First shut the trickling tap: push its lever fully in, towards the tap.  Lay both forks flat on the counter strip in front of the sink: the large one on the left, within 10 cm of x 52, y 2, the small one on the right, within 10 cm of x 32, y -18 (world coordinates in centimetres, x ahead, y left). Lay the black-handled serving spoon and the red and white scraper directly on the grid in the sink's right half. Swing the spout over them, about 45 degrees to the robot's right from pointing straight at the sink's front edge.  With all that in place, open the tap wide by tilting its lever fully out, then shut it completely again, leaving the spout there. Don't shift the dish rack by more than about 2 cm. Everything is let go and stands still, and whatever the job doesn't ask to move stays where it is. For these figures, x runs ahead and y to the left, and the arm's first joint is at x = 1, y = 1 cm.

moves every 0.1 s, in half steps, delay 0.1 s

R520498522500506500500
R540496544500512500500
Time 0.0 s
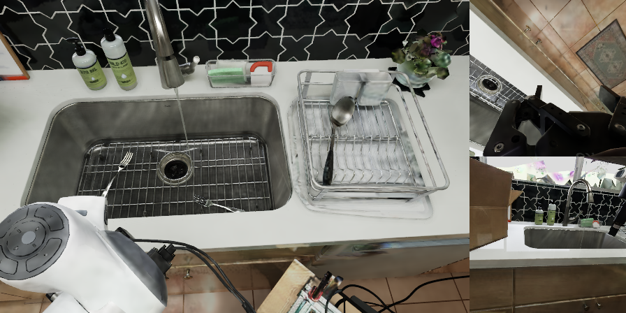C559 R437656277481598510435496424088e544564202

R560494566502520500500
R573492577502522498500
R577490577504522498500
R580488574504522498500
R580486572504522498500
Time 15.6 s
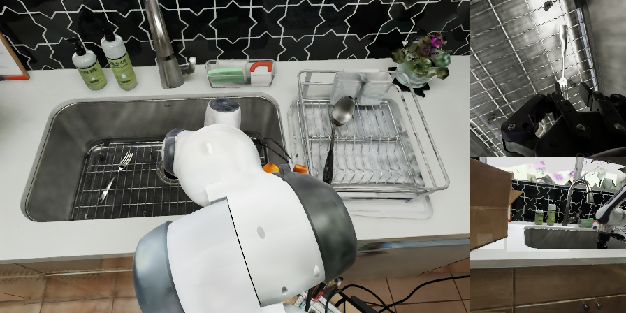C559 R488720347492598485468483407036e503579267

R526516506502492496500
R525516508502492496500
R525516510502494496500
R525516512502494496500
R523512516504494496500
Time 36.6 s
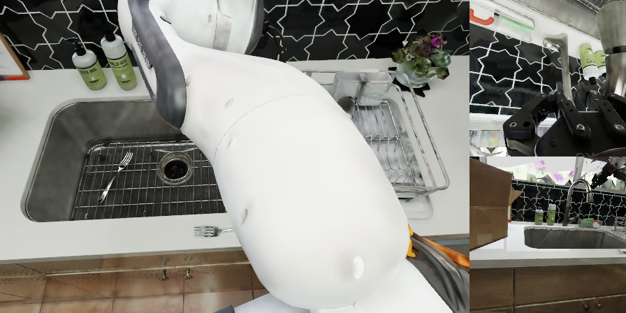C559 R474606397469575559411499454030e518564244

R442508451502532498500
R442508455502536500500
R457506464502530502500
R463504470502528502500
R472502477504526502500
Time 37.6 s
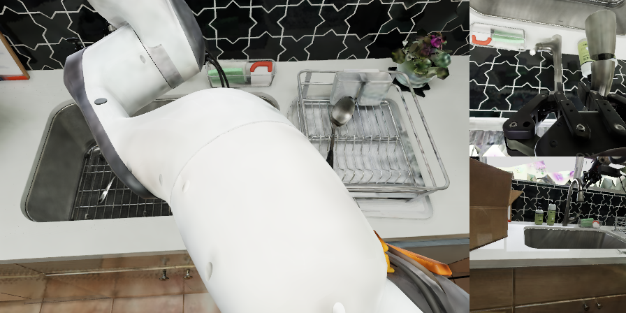C559 R457607388488574566402500482030e516563239

R489498491500514500500
R487498493500516498500
R486498495500514498500
R490498497500510498500
R494498501502508498500
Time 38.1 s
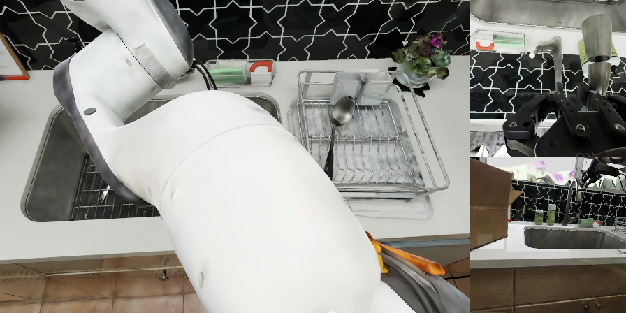C559 R454607386492575566401499489030e516563239

R499500506502506498500
R501500506
R501502506
R501502506
R501502506
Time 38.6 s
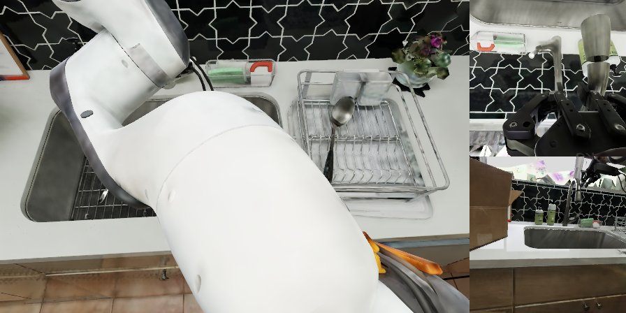C559 R454607386493574566400499490030e515563239

R502502504
hold
hold
hold
hold
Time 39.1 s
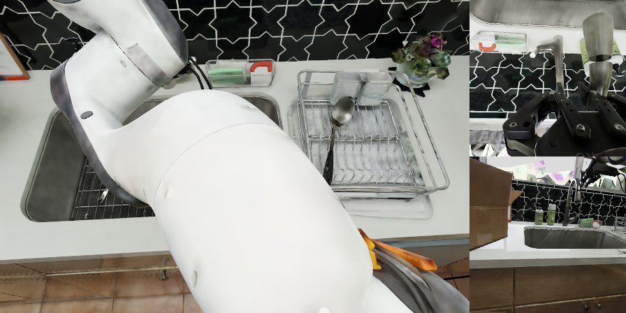C559 R454607387494574567400500492030e515563240

hold
R528506503
R556512505
R579524515498502498500
R592536522496502496500
R575532517
R564538526495498493507
R557546533493500491507
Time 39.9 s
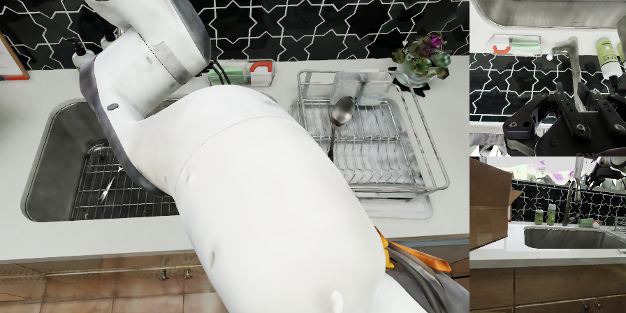C559 R467611391500576565400503497031e516563241

R560554544491502489505
R549542539493502491500
R550542545491502489506
R554540549489504487506
R561544556489506485500
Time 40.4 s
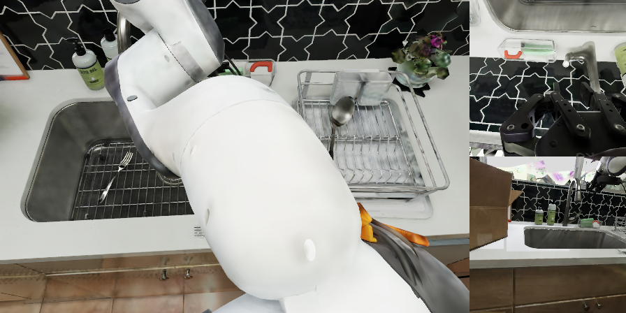C559 R476620397507578562400509500041e514565246

R552536549491504487500
R553540553491504487505
R555542553489504485505
R563546558488506483500
R554536551491504485500
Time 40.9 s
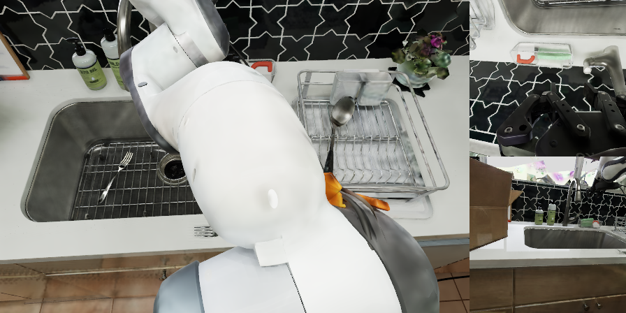C559 R486628405517581556402517506048e511570255

R555538555491504485505
R557540557489504485505
R565544560490506483500
R555536553491504487500
R555540555491504487506
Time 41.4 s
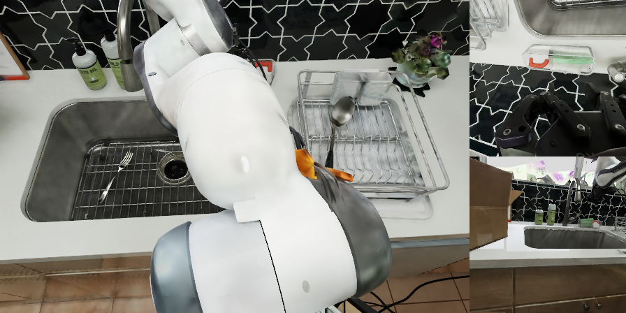C559 R495637413528582550404526511053e508576265

R557542557489504485506
R563546560487506485500
R551536553489504487500
R551542555489504487500
R553548555489504487500
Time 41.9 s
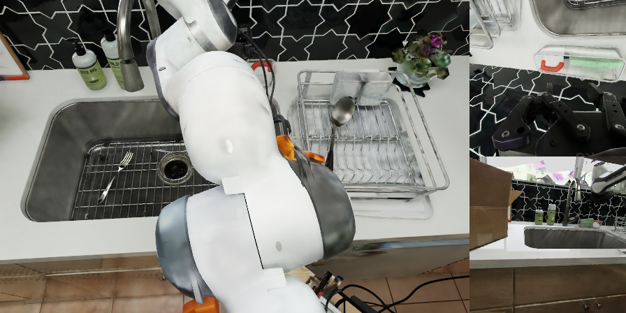C559 R505645422538582544408535515059e506586276

R557554559487506487500
R544542548491502491500
R536550541491502493506
R529552531491500493506
R526554524491502493500
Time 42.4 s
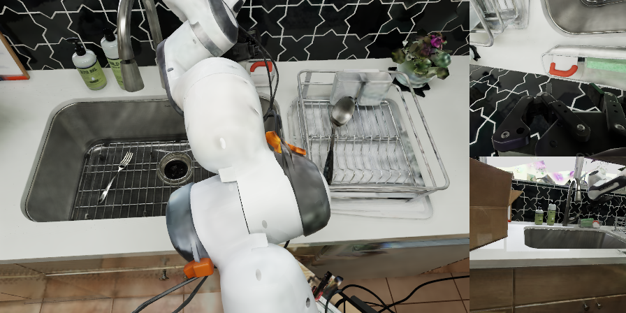C559 R514654429547580537412543518063e505599286

R522550520490500495500
R517534516492500497500
R515528513494498499500
R515522509494498499500
R515522507
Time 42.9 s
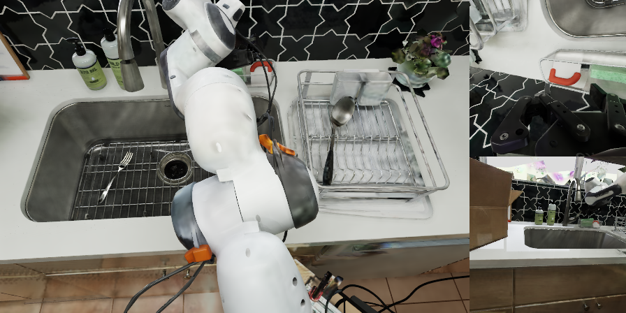C559 R516662431552579534415548519066e504608291

R516522505494498501500
R514522505494498501500
R514522503494500501500
R514520503
R512518503
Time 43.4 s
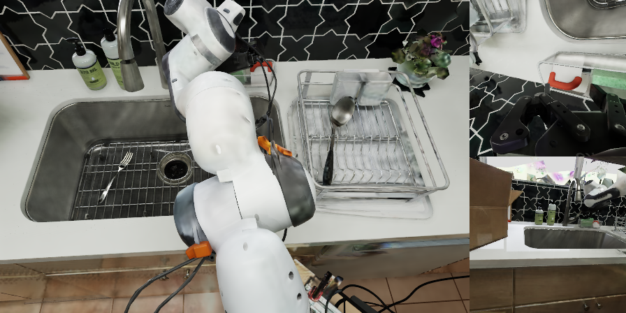C559 R517666432554578532416550520066e504611292

R510512503
R510508503
R508504501
R508502501
R508504501
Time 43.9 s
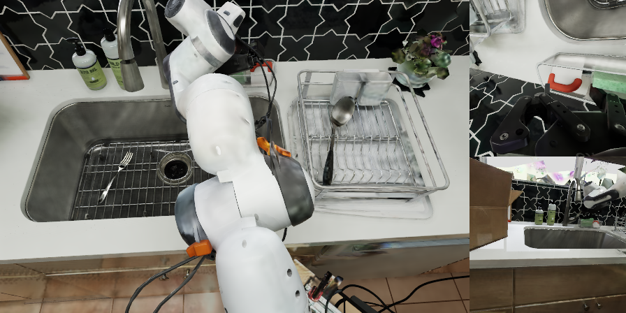C559 R518667432554578532416551520066e505613293

R508504501
R508504501
R504502500
hold
hold
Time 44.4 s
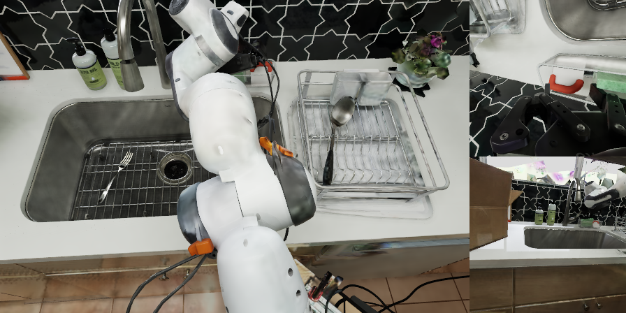C559 R519668432552579531415549519066e505613293

hold
hold
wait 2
R508520503500502498500
R515540507502504498500
R525556514502506498500
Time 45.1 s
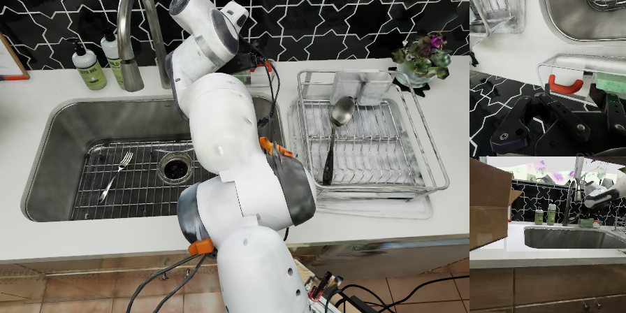C559 R519669432552580530415549518066e505614294

R528564521506506501500
R528556525508506501500
R526546524508504501500
R520530522508504503500
R512520519508504503500
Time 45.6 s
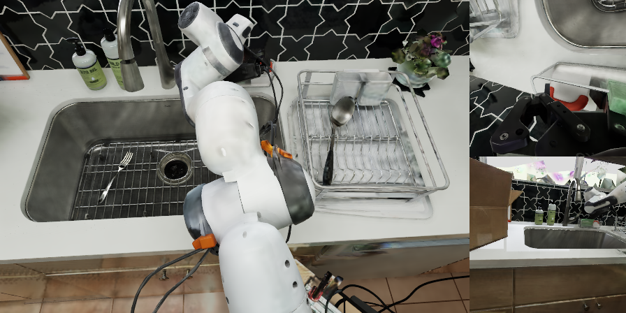C559 R524679434554579529416551519066e507619296

R507512517508502503500
R503508514508502503500
R505506511510506503500
R507504507512510505500
R508502505512508505500
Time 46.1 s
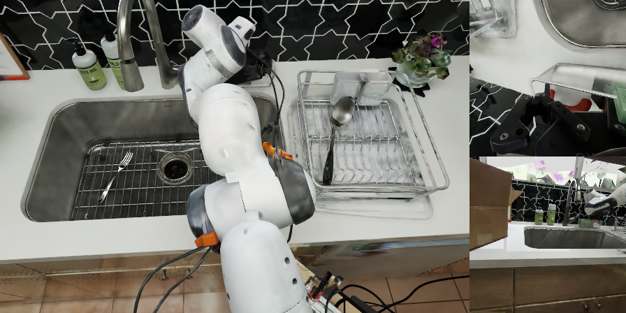C559 R525680434554579529416550520066e508621297

R505502507510506505500
R500498502512512505485
R492494497515518507485
R488492497521524512476
R484490495523530512486
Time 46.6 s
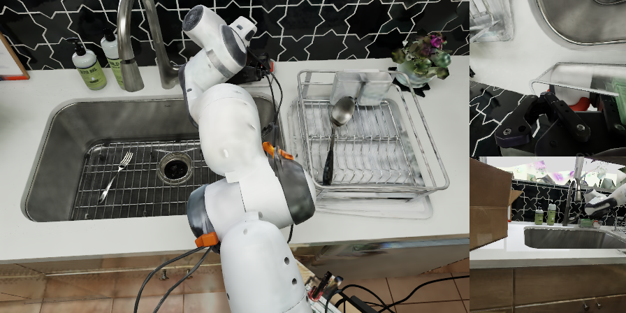C559 R525680435554579529416547527052e507621297

R484490495527532516480
R489488493526534520488
R493488491528534523487
R497486488526532522493
R497486484526532524491
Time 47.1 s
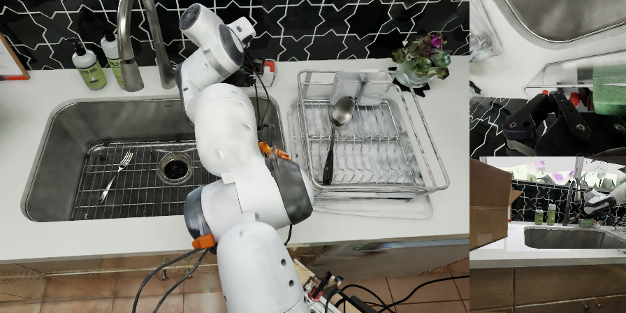C559 R522679436552579531419534548028e506620296

R498488480524532524500
R498486478522530524494
R496484476520528524500
R498482474518526524495
R498482474516524524500
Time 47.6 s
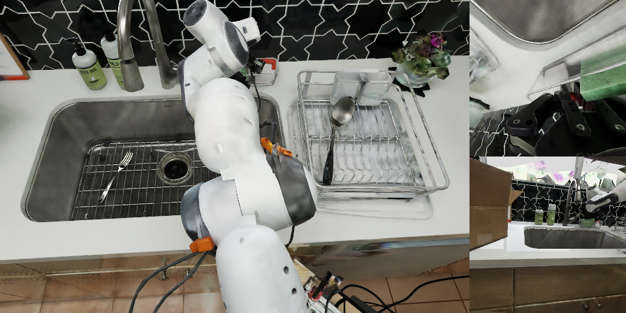C559 R522676435547581534425517564018e506614294

R498478474514522519495
R498476476513522515500
R496476478511520513486
R494476481509516511488
R496484482507512509490
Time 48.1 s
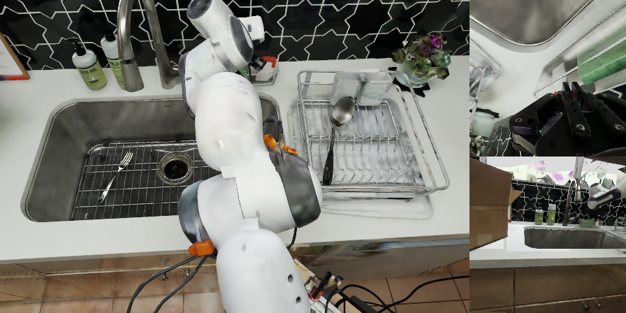C559 R522672434544583535432506573009e506610292

R496496482503510506493
R498500482504508504494
R498500482502506504494
R497500484502506504494
R497498484502506504494
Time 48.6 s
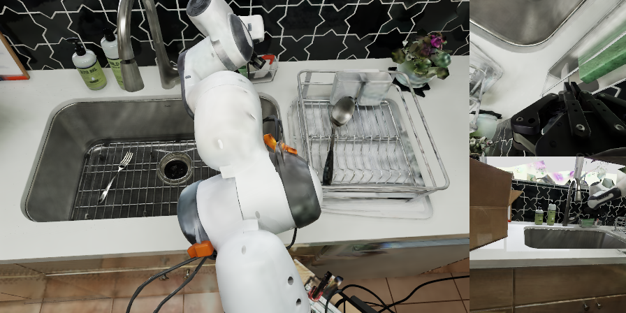C559 R522670434544583535434503575007e506608291

R499500484
R501504486
R505510488
R507514493
R504512496
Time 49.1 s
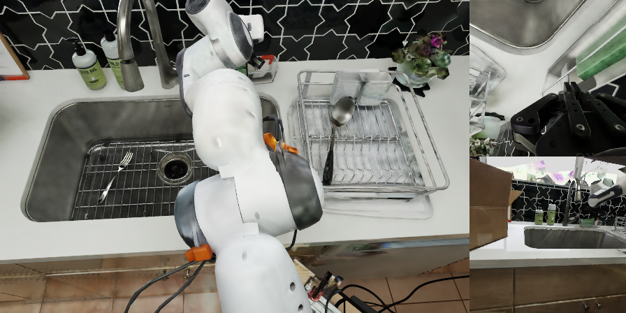C559 R521669432543583535436501576007e505606290

R502508500
hold
R500498504
R500496504
R502496504
R502496504
R502496504
R502496504
R502496504
R502498504
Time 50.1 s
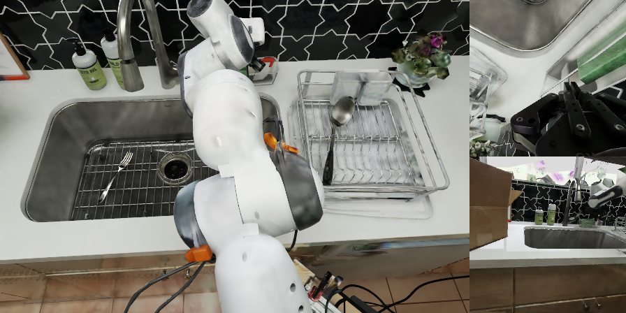C559 R522671432543584535436501576007e505605290

hold
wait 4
R500480500502498500494
R500456500
R500430498504496500494
R501410492504496500494
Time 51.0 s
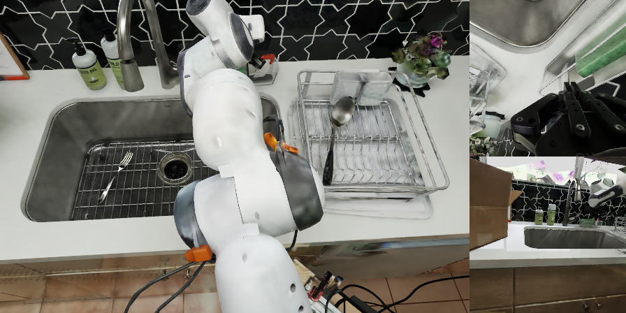C559 R522667433543583536435500576007e506605290

R501402486504496500494
R500400482
R498410480500494500494
R496422480500494500494
R498450482498494500494
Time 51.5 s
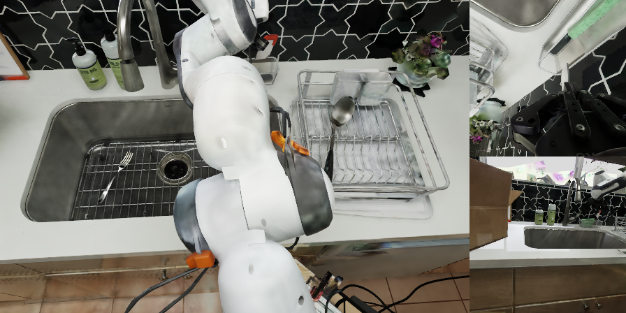C559 R522650433543580541435496575007e507599287

R498476482496496500494
R498496482494496497494
R497504484494496497494
R497506484494496499494
R499504484494496499494
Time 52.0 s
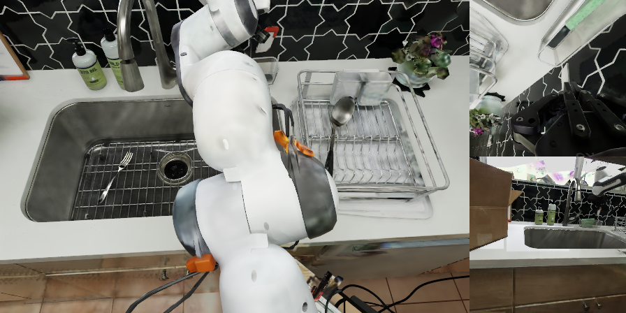C559 R522645433542580543434495575007e507597285

R499502484494498499494
R499500486
R497498490
R499498494
hold
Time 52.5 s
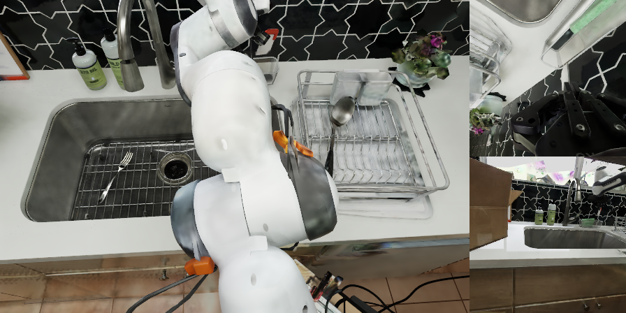C559 R522645431543581541433498574007e507596285

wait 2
R498502504
R498502504
R498502504
R498502504
R498502504
R498502504
R497498494493488493494
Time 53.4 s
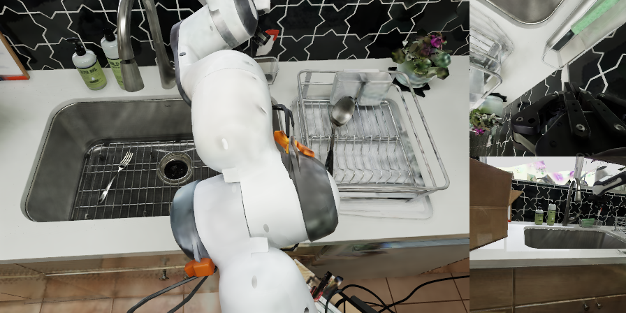C559 R522645431542581541433498574007e507595284

R495496484483476486494
R494494473476466482494
R493492463472462479494
R494488459470460477494
R494488455470460477494
